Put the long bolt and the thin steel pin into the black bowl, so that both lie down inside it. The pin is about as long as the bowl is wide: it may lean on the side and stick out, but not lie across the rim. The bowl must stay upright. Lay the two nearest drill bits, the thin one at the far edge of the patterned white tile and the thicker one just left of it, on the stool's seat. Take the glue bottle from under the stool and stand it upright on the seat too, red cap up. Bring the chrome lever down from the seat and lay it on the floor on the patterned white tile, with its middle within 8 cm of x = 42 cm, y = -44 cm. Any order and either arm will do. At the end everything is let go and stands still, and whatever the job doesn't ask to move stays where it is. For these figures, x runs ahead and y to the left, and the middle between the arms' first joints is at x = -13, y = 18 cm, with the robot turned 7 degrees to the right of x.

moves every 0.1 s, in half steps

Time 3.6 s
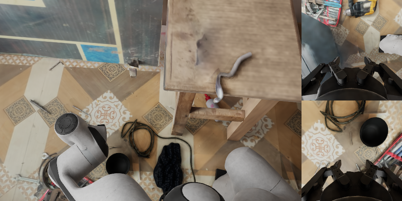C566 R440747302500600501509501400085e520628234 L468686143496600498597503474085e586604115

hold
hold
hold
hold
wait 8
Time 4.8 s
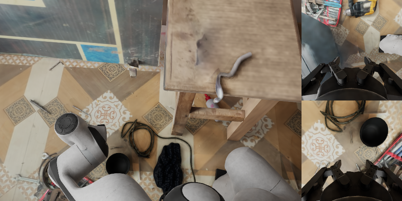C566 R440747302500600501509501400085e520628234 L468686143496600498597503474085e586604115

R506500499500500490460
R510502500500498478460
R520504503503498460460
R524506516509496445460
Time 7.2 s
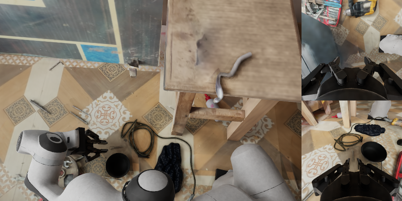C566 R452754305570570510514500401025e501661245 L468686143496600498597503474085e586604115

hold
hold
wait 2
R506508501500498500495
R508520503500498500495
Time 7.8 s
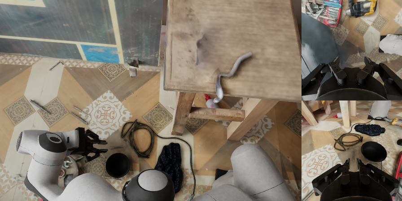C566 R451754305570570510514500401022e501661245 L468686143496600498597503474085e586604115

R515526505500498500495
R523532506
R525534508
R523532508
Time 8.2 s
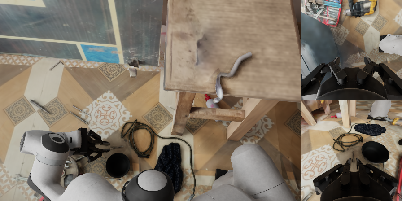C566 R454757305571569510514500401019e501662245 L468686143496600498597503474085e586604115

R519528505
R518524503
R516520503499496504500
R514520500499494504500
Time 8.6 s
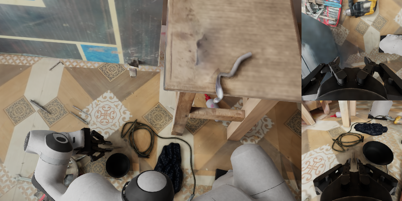C566 R456759306572569510513500401019e501662244 L468686143496600498597503474085e586604115

R512518500499494504500
R510516500499494504500
R508514499499496504500
R506512501499496504500
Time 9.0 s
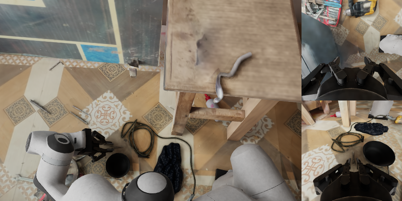C566 R457760306572569510513500401019e501662244 L468686143496600498597503474085e586604115

R506510501497496506500
R504510501499496506500
R504510501497496506500
R504506499
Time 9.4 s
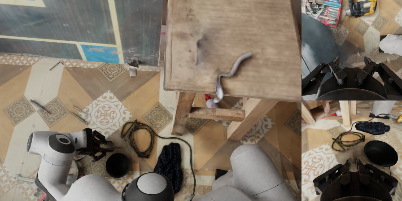C566 R457761307571569511515501401019e502662243 L468686143496600498597503474085e586604115

R505502497
R505502497
R505504497
R503506496
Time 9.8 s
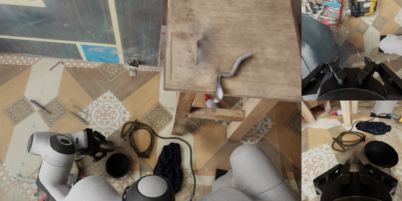C566 R457761307570570512516500401019e502661242 L468686143496600498597503474085e586604115

R503508496
R501510496
R501510496
R501510496
R501510496
R501510496
R501510496
R501510496
R501510496
R501510496
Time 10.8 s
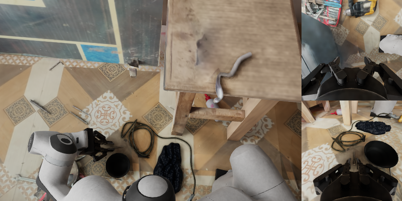C566 R457761307570571511516500401019e502661242 L468686143496600498597503474085e586604115

R501510496500500500481
R501510496500500500481
R500510498500500498482
R500510500500500498493
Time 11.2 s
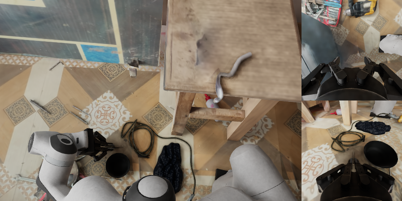C566 R457761306570571511516500401007e502661242 L468686143496600498597503474085e586604115

R500510500500500498493
R500510500500500498493
R500510500
R500510500
R500510500
R500510500
R500510500
R500510500
R486496498
R474484496
R447456491
R419426486
R417386490
R427358498
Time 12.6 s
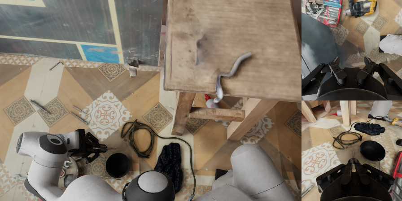C566 R451755303569571510516498401007e502661244 L468686143496600498597503474085e586604115

R467368492504506513493
R495398491505508517493
R530410469503512533493
R553440448501516545493
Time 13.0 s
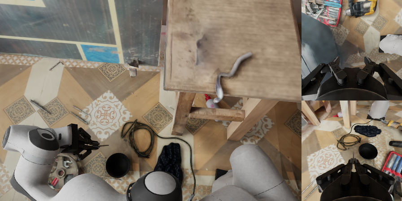C566 R445740303564577510515500401007e504653244 L468686143496600498597503474085e586604115

R558462445497514542493
R577478428494518550493
R584494421492520558493
R587502419493522568493
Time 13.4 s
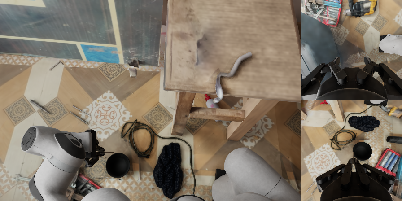C566 R453738295538592506508504400007e519633229 L468686143496600498597503474085e586604115

R579524426490520557493
R568546434489516543493
R540554454490510525493
R510552479493504515493
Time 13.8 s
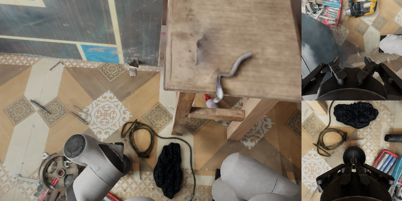C566 R466746287519598501499501400007e533621224 L468686143496600498597503474085e586604115

R485540493497500508493
R472530499497498506493
R467522503
R467518504
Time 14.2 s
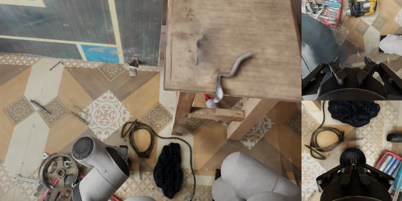C566 R467752285517599499498500400007e532621224 L468686143496600498597503474085e586604115

R468510507
R468506507
R468502507
R466500506
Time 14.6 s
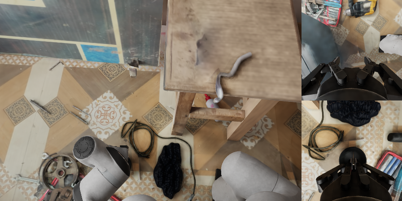C566 R467753285517599499498499400007e531622225 L468686143496600498597503474085e586604115

R466500506
R468498507
R470498507
R479500507
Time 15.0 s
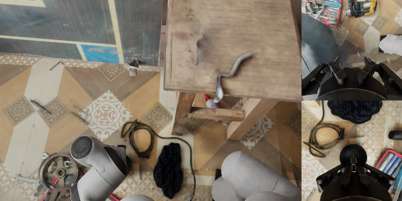C566 R464753286516599500499500400007e530623225 L468686143496600498597503474085e586604115

R487500502
hold
R503500496
R505498495
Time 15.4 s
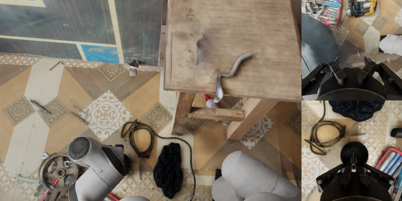C566 R462753287516599501500501400007e529624224 L468686143496600498597503474085e586604115

R505496495
R503496496
R503496496
R500496498
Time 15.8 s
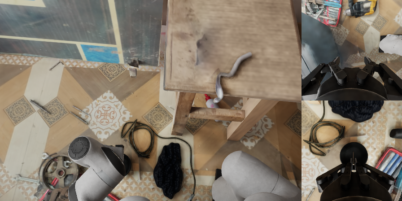C566 R463753286516599500500500400007e529624224 L468686143496600498597503474085e586604115

R500496498
R500496498
R500496498
R500496498
R500496498
R500496498
R501496496
R501498496
R501498496
R501498496500500500514
R501498496500500500512
R503482496500500500512
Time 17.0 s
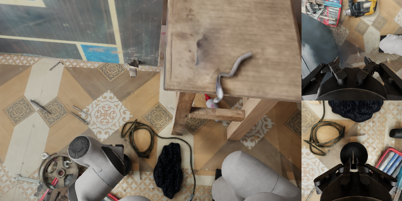C566 R463753286516599500500500400018e529624224 L468686143496600498597503474085e586604115

R502468498
R497440495500502502500
R495420493502504502500
R466430472502514511500
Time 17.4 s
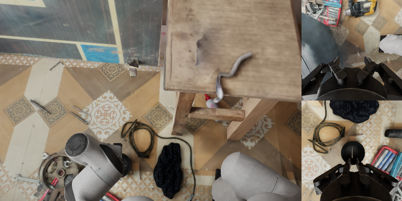C566 R461747286514599499499499400019e532622224 L468686143496600498597503474085e586604115

R438448449505524519500
R432490444505526521500
R431524450507524521500
R452544474508518515500
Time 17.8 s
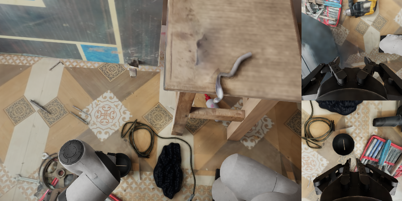C566 R451741276503600496488496401019e536619223 L468686143496600498597503474085e586604115

R473554493509512508500
R485544514510508504500
R490534525510506502500
R489524527510506500500
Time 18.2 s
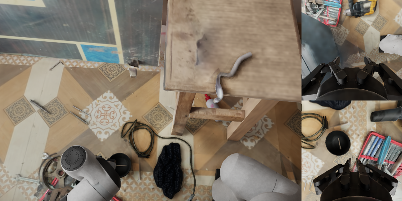C566 R450745274501600495485496401019e535620223 L468686143496600498597503474085e586604115

R488520522510504502500
R488518520510502502500
R489518518510502502500
R491518517510502500500
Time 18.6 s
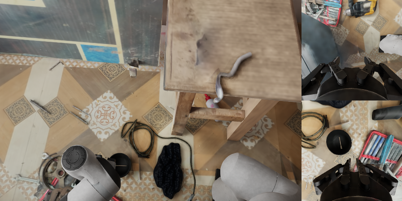C566 R449746275500600497485497401019e534621222 L468686143496600498597503474085e586604115

R494514513508502499500
R495508507
R495502503
hold
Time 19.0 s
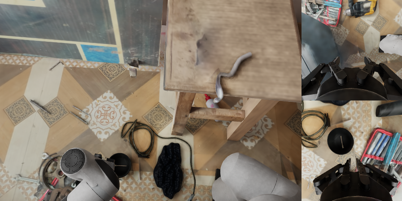C566 R448748277500600501484501401019e532623220 L468686143496600498597503474085e586604115

R500494498
R501494496
R503494496
R503494496
R503494496
R503494496
R503494496
R503496496
R503496496
R503496496
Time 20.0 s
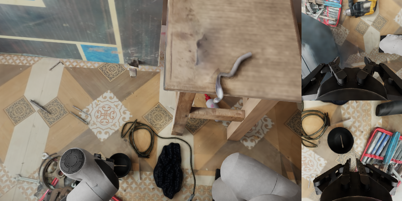C566 R448747277500600501484501401019e532623220 L468686143496600498597503474085e586604115

R505498497
R506500499
R506502499
R506502501
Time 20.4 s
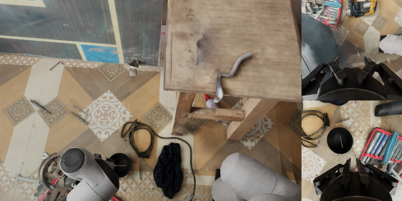C566 R448747276500600500484500401019e533623221 L468686143496600498597503474085e586604115

R504502501
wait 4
R501512496
R503526492
R503538492
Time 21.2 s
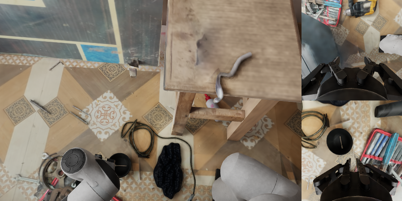C566 R449748275500600500484500401019e533623221 L468686143496600498597503474085e586604115

R501548496
R497552504
R494552511
R493550515
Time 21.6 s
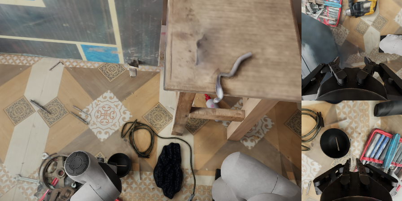C566 R450753273500600498483498401019e531624221 L468686143496600498597503474085e586604115

R491548517
R489544516
R487542516
R485538516
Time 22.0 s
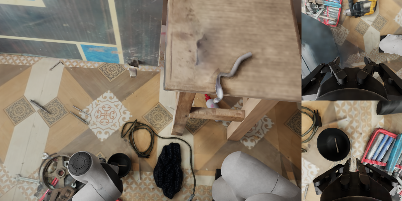C566 R451757274500600498483498401019e529625221 L468686143496600498597503474085e586604115

R485534516
R483532515
R484530513
R484528513
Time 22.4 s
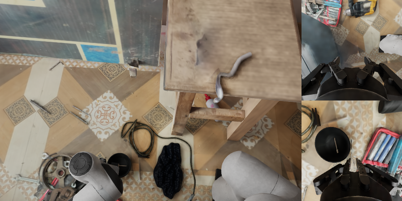C566 R451759274500600498483498401019e529626221 L468686143496600498597503474085e586604115

R484528513
R484526513
R484524513
R484522513
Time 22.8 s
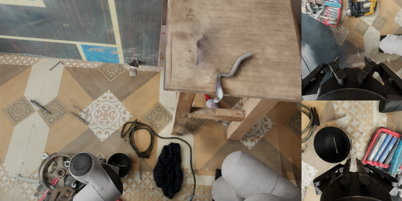C566 R451760274500600498483498401019e528627221 L468686143496600498597503474085e586604115

R484522513
R485520514
R492516513
R495510507
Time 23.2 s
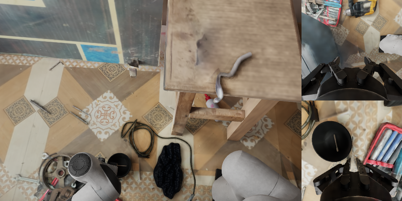C566 R449762275500600500484500401019e526630220 L468686143496600498597503474085e586604115

hold
hold
hold
R500500500500502500481
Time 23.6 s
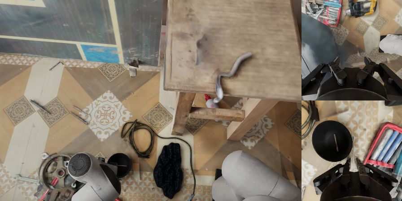C566 R449762275500600500484500401019e526630220 L468686143496600498597503474085e586604115

R500500500500502500481
R500502500500502500482
R503502505
R504502503
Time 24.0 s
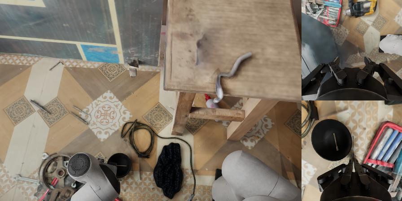C566 R448762275500600500484500401003e526631220 L468686143496600498597503474085e586604115

R504502501
R504502501
R504502499
R504502499
R504502499
R504502499
R504502499
R499486492
R494470485
R484434473
R474400459
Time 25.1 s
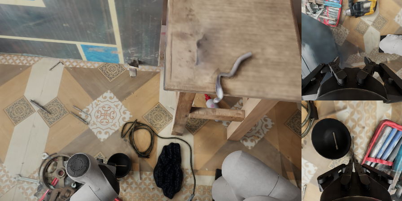C566 R446760275499600501483501401003e527630219 L468686143496600498597503474085e586604115

R480360460
R492334462
R518340491498504512497
R540354517499510528497
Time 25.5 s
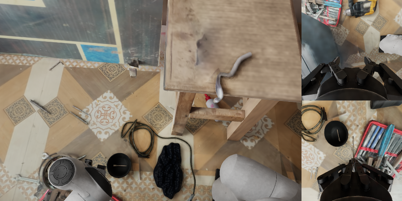C566 R440739273494600506482505402003e535624217 L468686143496600498597503474085e586604115

R569408548502516545497
R591458562505520554497
R601504562504520558497
R589526548500514549497
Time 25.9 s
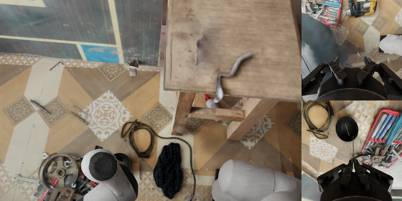C566 R444729284468593516471507404003e546614220 L468686143496600498597503474085e586604115

R578526530498510536497
R548510506492504521497
R520508501489500518497
R501504494489498516497e498496512
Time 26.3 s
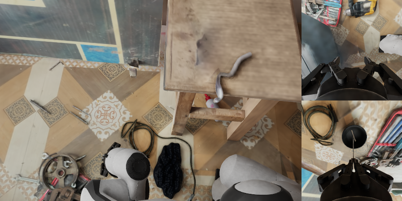C566 R456735291456587522464505407003e544609232 L468686143496600498597503474085e586604115

R498530500495498519497e482534450
R493546495496498513497
R490556498501496508497
R486552500504496503497
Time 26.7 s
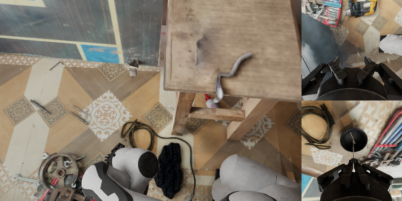C566 R457742291451585520462499407003e541613227 L468686143496600498597503474085e586604115

R484544497504494503497
R485534493502494502497
R486526489500494502497
R486514487497494504497
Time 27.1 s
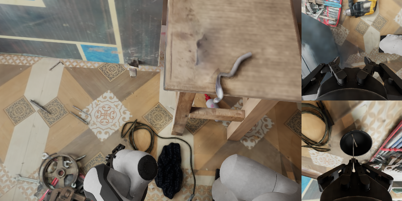C566 R457747292451584522462503407003e537620220 L468686143496600498597503474085e586604115

R486504487495494503497
R486498487495494503497
R488496486495494503497
R488496486493494503497
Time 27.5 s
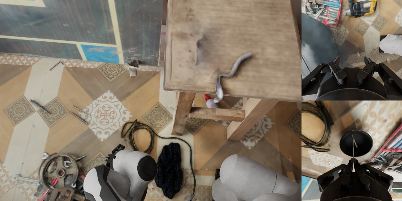C566 R457748292451584522462503407003e536621218 L468686143496600498597503474085e586604115

R488496486493494503497
R490496488495496503497
R493494493
R497494495
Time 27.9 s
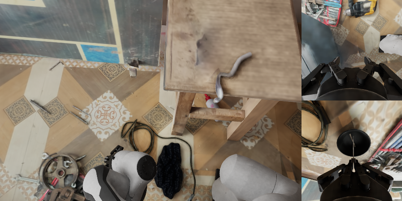C566 R455748291450584520464501407003e536621219 L468686143496600498597503474085e586604115

R500494498
R502496498
R502496498
R503498496
